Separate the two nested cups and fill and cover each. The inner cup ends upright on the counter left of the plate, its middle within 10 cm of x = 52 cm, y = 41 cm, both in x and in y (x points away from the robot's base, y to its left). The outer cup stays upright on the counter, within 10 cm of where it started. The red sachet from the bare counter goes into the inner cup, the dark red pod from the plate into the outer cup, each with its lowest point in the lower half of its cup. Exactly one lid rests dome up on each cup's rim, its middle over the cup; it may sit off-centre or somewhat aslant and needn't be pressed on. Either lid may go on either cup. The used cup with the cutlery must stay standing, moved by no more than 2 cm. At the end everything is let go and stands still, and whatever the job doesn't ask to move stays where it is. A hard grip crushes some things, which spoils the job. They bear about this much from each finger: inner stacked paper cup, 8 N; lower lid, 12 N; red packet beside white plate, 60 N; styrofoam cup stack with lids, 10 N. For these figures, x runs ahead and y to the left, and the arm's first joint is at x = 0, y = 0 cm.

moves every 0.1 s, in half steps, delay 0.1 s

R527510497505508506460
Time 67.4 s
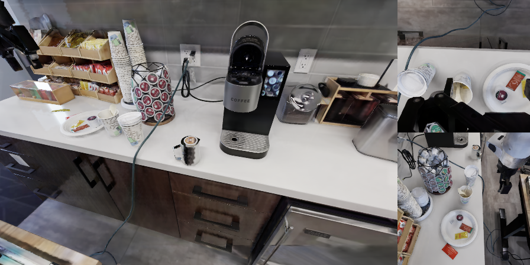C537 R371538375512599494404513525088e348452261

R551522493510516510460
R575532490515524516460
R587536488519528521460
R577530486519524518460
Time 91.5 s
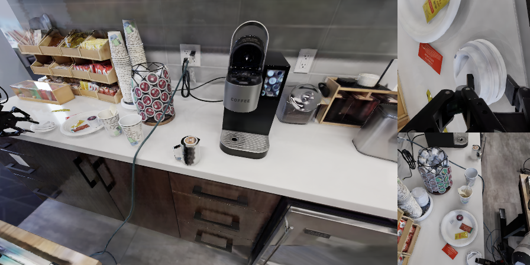C537 R300612409533577554459563435042e347473332

R473438462480472511500
R484444471490476504500
R501458480497486500500
R509478489
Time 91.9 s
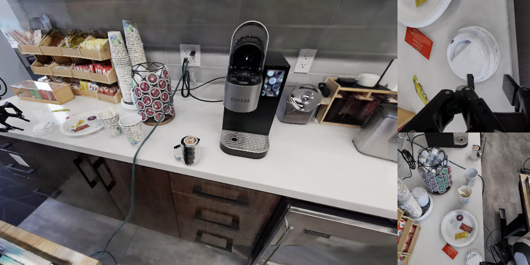C537 R296605405523583550463556426042e350469327

R507494493
R506500497
R506500500
R504500502
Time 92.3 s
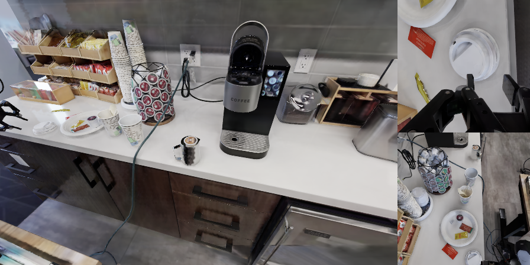C537 R296604404523583551465556425042e350467325

R503498503
hold
hold
hold
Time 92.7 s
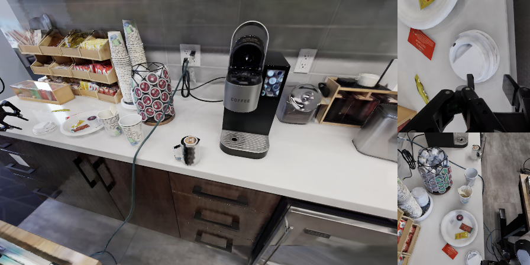C537 R297604404524583550465556425042e350466324

R520474501491500503500
R541448497483502508500
R570418496480502511507
R594396492480500511507
R615394480483500508505
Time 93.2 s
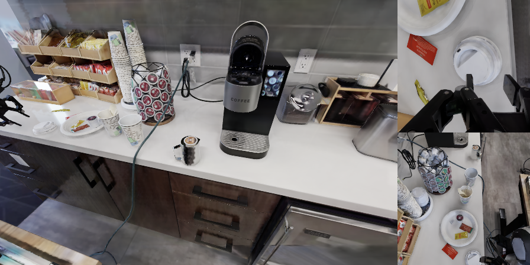C537 R302597404520589541461546420047e352463318

R629400468486498505500
R625424461489498502500
R615444456492498500500
R604460456493498498500
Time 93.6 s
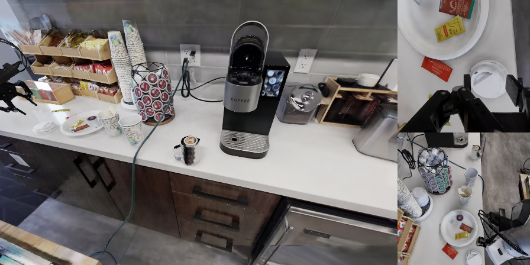C537 R319584403513594531458534416049e351454299

R572474466
R570480470496498498500
R570486470493498501500
R579486468490498504500
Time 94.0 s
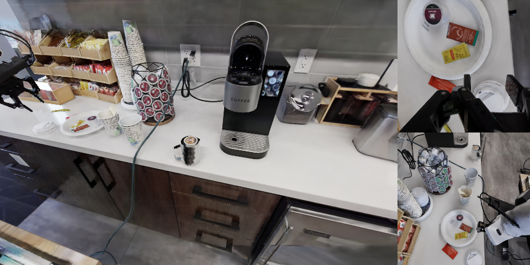C537 R334578399513595528457531415049e346452287

R561492471491498503500
R562492470491500503500
R564492466489500502500
R574490462486500502500
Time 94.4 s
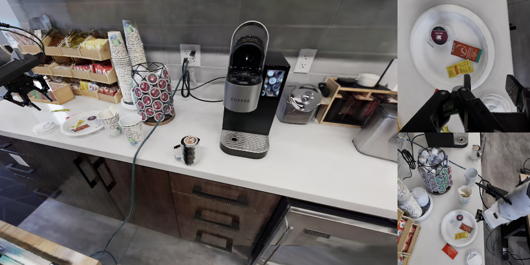C537 R344576397511596527456529415049e345451282

R556492467487498501500
R559492467487498501500
R561492466487498504500
R571490462486498505500
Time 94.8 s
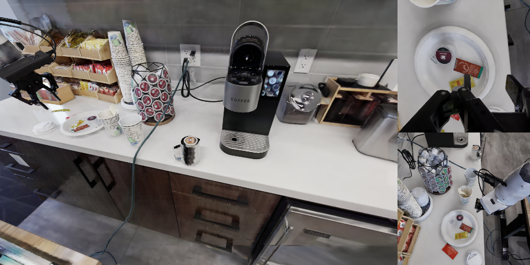C537 R356574393510597523456525414049e346451278

R555494468487498504500
R556494470487498504500
R561496471486498505500
R572494472484498506500
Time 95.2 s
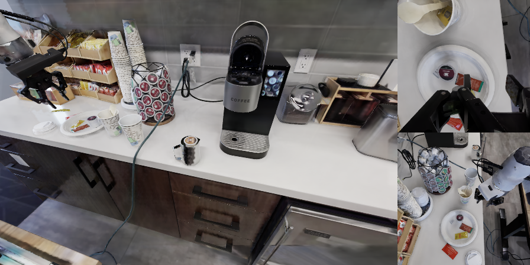C537 R366572391509598520456522413049e347451276

R556496478486500505500
R561494484487500504500
R566494488486500505500
R580492489486498505500
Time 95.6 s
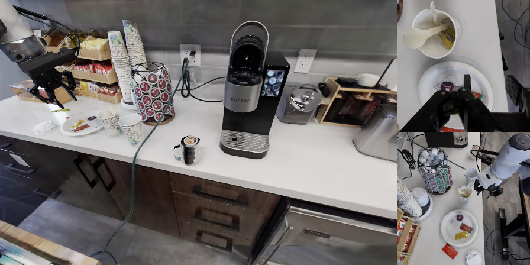C537 R378570387507598516455518413049e349451275

R564496493486498505500
R570498496486498505500
R572504498484498506500
R583506502483500508500
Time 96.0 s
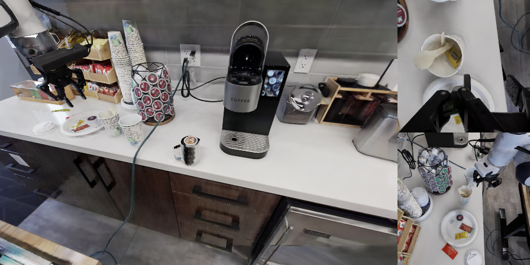C537 R389567385506599514455515412049e351451276

R569510504484500506500
R573512508484500506500
R577512510483498505500
R590512512483498505500
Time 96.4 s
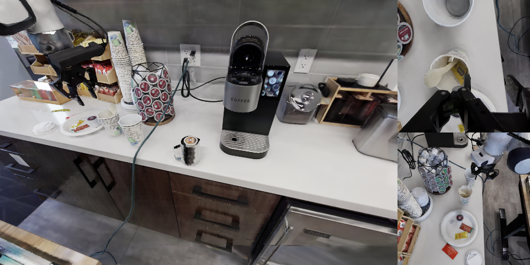C537 R399566385504599511454512412049e354451279

R575512510484498504500
R580516510483498505500
R585518509481498504500
R593520509481498504500
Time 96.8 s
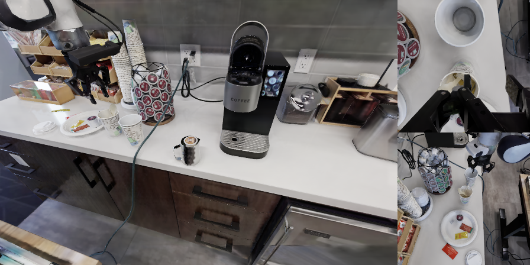C537 R411565386502600508453508412049e359451285

R599538509481498504500
R595554508483498502500
R578560507484496501500
R555570506484496501500
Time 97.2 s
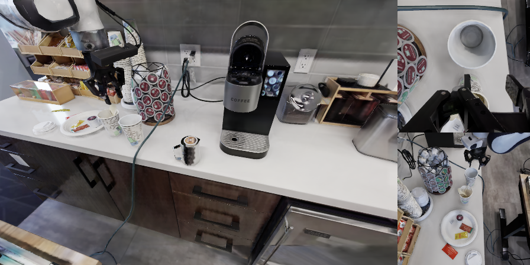C537 R422568387500600506453505412049e364453291

R537570507489496500500
R527566508490498498500
R524560505492498497500
R521552505492498497500
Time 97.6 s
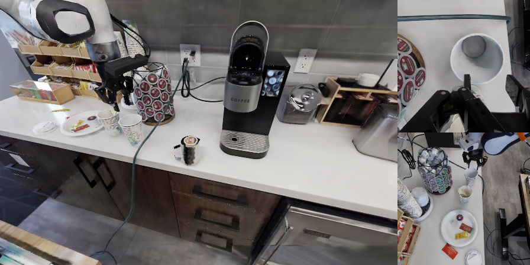C537 R426575387499600503453502412049e368454296

R520546504492498497500
R518542502492496497500
R517540501492496497500
R517540501493498498500
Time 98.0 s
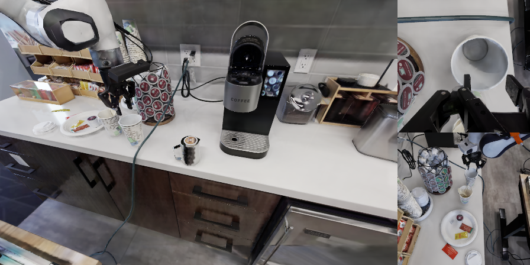C537 R426579387499600503453502412049e370455299

R516542499493498498500
R514538501493498498500
R513532499493498498500
R511528500493498498500
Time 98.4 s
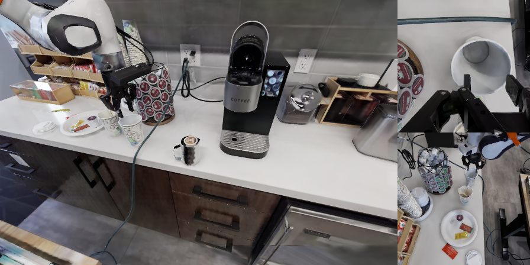C537 R427582387499600503453502412049e371456300

R511524500493496498500
R511522500493496498500
R511522500493498498500
R511520500494498497500
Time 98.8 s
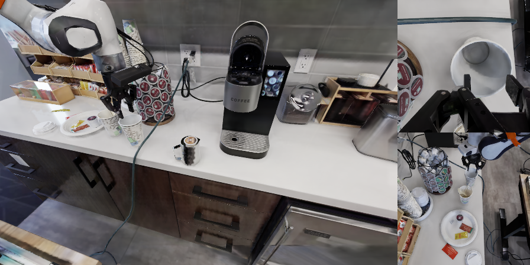C537 R427582387499600502454501411049e371456301

R510514502
R506508503
hold
hold
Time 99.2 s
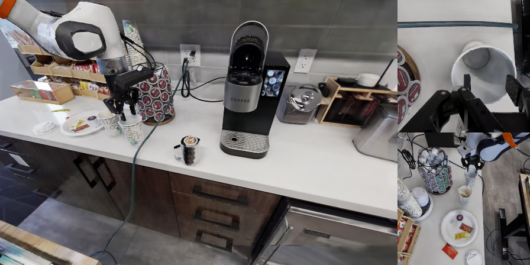C537 R429585387500600500455500411049e373457303

R497496500
R496496498
R496496498
R496496498
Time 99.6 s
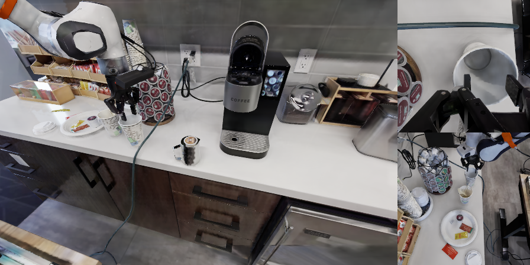C537 R429585388500600500454500411049e373457303

R496496498
R496496498
R497496497
R497496497
R499498496
R499498496
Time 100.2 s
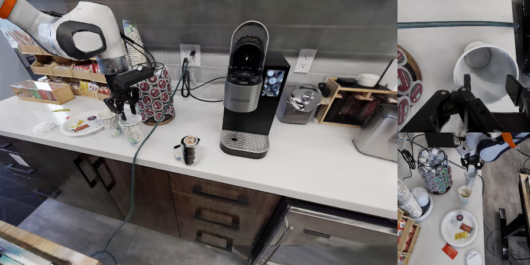C537 R429585388500600500454500411049e373457303

R497500494
R497500494
R497502494
R497502494
R499502496
R499500499
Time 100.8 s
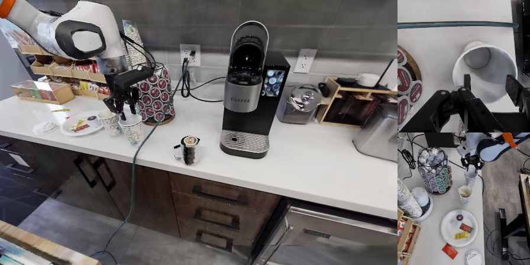C537 R429585388500600500454500411049e373457303

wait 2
R501514501
R504528504
R504530504
R505536506
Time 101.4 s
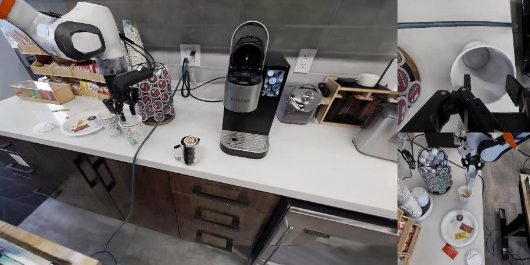C537 R428586387500600500454500411049e373457303

R507538507
R508538509
R508538509
R508530509
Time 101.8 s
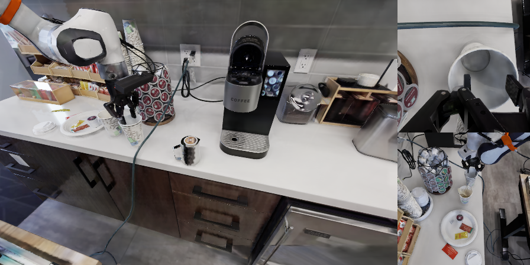C537 R428589387500600500454500411049e374458304

R508528509
R508528509
R508530509
R507530507
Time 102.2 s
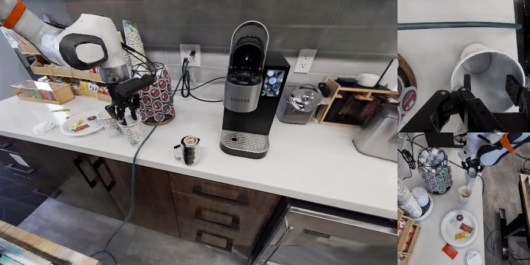C537 R428592387500600500454500411049e375459306

R507524507
R507520507
R507516507
R507514507
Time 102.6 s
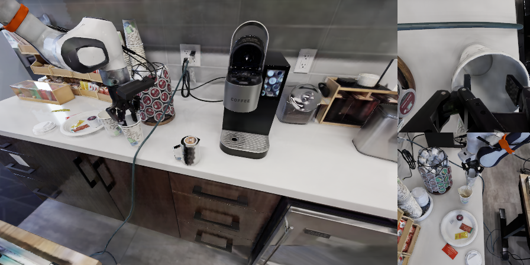C537 R428593387500600500454500411049e375459306

R507512507
R507512507
R507508507
R505506506
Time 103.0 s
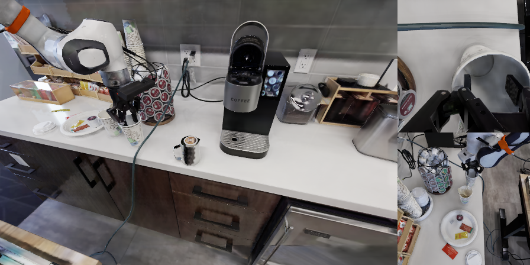C537 R429594387500600500454501411049e376460307

R504504504
R503504503
hold
hold
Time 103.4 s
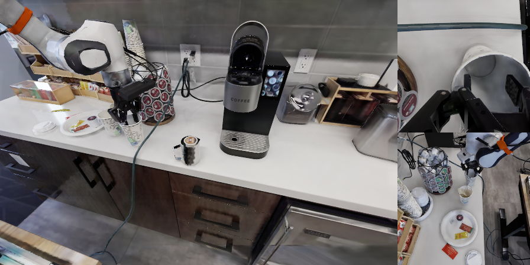C537 R429595388500600500454501411049e376460308

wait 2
R499482499
R499464499
R499430499
R499400499
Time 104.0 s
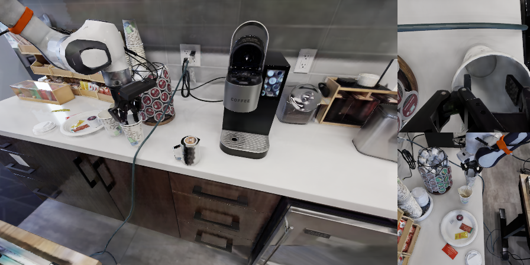C537 R429593388500600500454500411049e375460307

R497362494
R495338491
R492332488
R491336487
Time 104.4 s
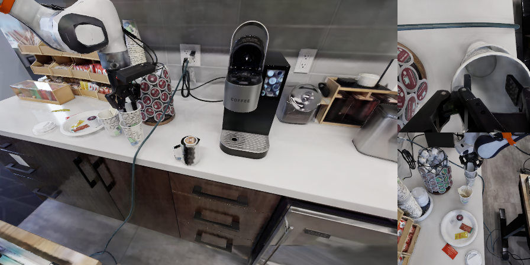C537 R430576390500600500454500411049e372457301

R489382485
R489428485
R491468487
R491486487
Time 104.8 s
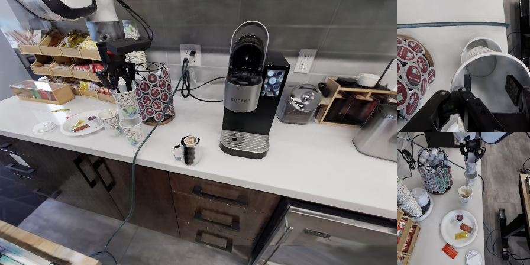C537 R430562389501600500454501411049e368454296

R492490488
R492490491
R493488493
R495488494
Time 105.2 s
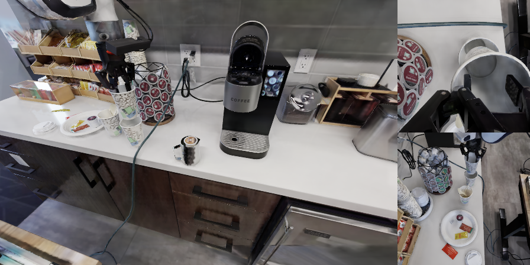C537 R430562388500600500454500411049e367454295

R496492496
R496496496
R497502497
R497504497
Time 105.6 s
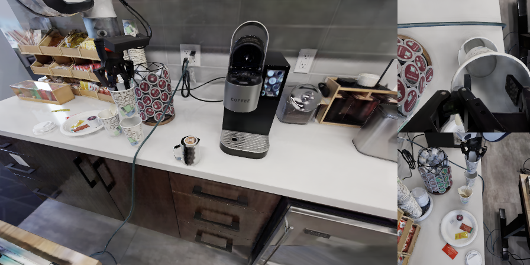C537 R429560388500600500454500411049e367454294

R497504500
hold
hold
hold
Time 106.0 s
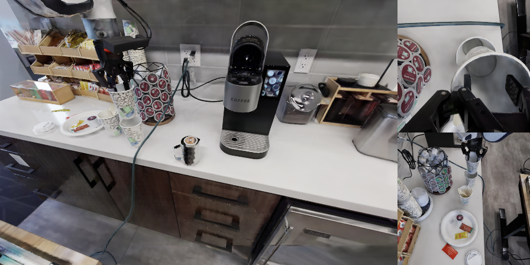C537 R429561388500600500454500411049e367453294

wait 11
R493470495499496501500
R486438491499492501500
R451418491499486501500
R417410495499482501500
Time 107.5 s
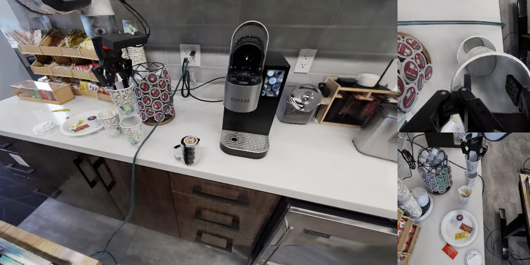C537 R428558388501600500456501410049e365453292

R395434502499482501500
R387462504499484501500
R388490503497486503500
R421504497496492504500
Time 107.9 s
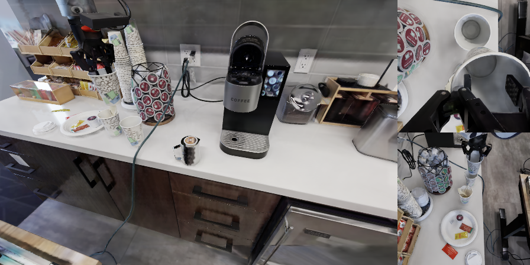C537 R415548389502600501466502406049e360451286

R422506498496496504500
R419506501497496506500
R405504506498494504500
R423500503
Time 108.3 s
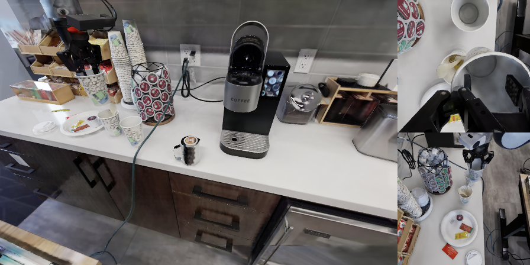C537 R402549391501600500474501403049e357451284

R419500504499498501500
R416500507500496503500
R405502509500496503500
R425502507
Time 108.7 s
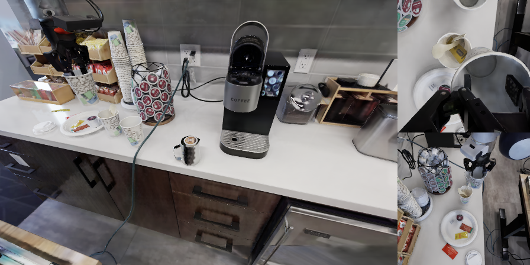C537 R391549392501600500479500402049e355451282

R425504510500498503500
R422506515500496503500
R410508521500494503500
R429506517
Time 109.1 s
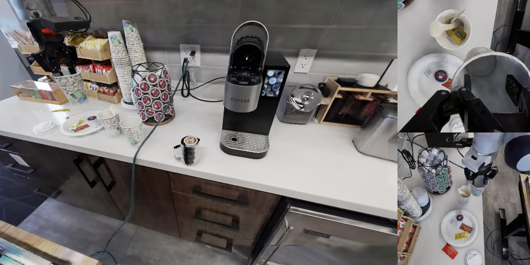C537 R381550394501600499484500401049e353451282

R424510521501498501500
R423514525500496503500
R411516531500494503500
R430516527
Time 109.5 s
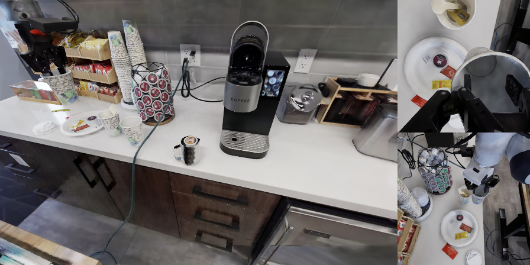C537 R369551396502600500490500400049e352451282

R428518531500498503500
R426520538498496504500
R415520543498494504500
R431516540
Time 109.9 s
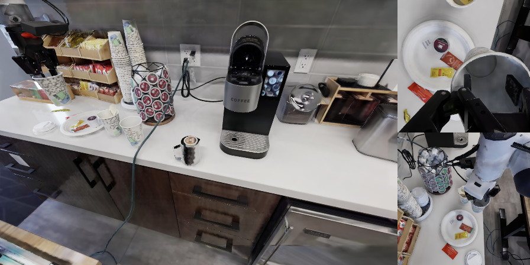C537 R358554399502600500496500400049e352451284

R428514545498498504500
R425516548500496503500
R415518552499494501500
R432514544
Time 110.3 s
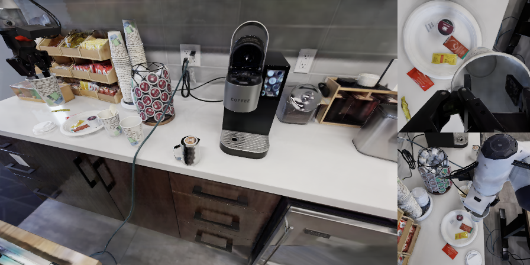C537 R348556403500600501501501400049e352452288

R430516545497496500500
R432516550497496500500
R422520554499494499500
R437516547
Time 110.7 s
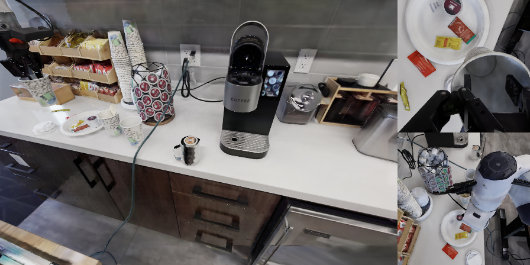C537 R338557406499600501505501400049e352453293

R433518548499496499500
R430518551499494499500
R420520555499492499500
R437518547
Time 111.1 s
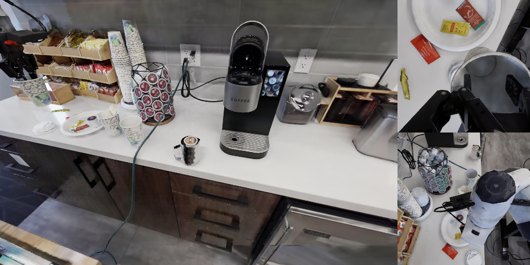C537 R327560411499600501512501401049e352454300

R433520548497496497500
R430522551497494497500
R417522555497494497500
R433520546
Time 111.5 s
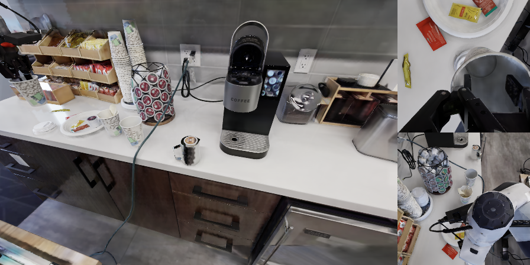C537 R317562415499600501517501402049e351457306

R430520545497496497500
R429522547497494497500
R419522551497492497500
R438520542497496497500
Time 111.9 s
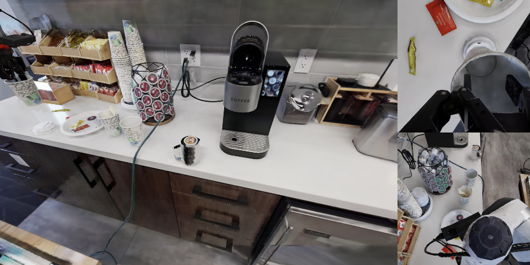C537 R306564420498600502523502403049e350460314

R433522543496496496500
R432524544496496496500
R419526548495494494500
R436522540495496494500
